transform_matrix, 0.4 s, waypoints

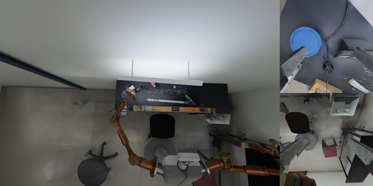R 205 -532 390, 1 -1 -100, -3 -100 1, 84. L 696 510 104, 16 4 -99, 57 -82 6, 84. Camera 456 387 1507, 15 -1 -99, 3 -100 2
right matrix: 1.000 -0.027 0.008 0.205 -0.027 -1.000 -0.010 -0.532 0.008 0.010 -1.000 0.390; gripper: 0.084
left matrix: 0.807 0.568 0.159 0.696 0.569 -0.821 0.043 0.510 0.155 0.056 -0.986 0.104; gripper: 0.084

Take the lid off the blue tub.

right gripper: 0.083
left matrix: 0.827 0.522 0.210 0.661 0.562 -0.779 -0.278 0.570 0.018 0.348 -0.937 0.092
